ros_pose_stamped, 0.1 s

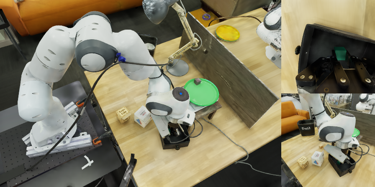R 487 -250 40, -1 1 -100, 11 99 0, 26. Camera 110 -613 1103, 27 50 -82, 88 -48 0
pose: {position: {x: 0.4874, y: -0.2504, z: 0.0396}, orientation: {x: -0.056, y: -0.998, z: -0.002, w: 0.005}}
gripper: {position: 0.0257}

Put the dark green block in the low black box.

pose: {position: {x: 0.4874, y: -0.2507, z: 0.0396}, orientation: {x: -0.056, y: -0.998, z: -0.002, w: 0.005}}
gripper: {position: 0.0044}
